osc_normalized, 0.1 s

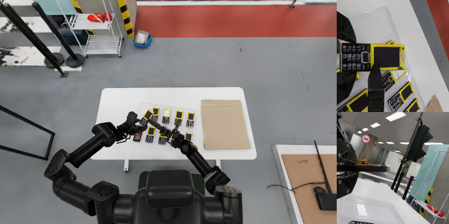R 513 155 126, 58 81 0, 31 -22 -93, 13. L 493 198 116, 54 -39 -74, -58 -82 1, 55. Camera 66 -10 1243, 42 3 -91, 3 -100 -2

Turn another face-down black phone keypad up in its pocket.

[0.002, -0.001, 0.001, 0.000, 0.000, 0.000, 1.00, 0.005, 0.000, 0.001, -0.012, -0.003, -0.001, 0.00]
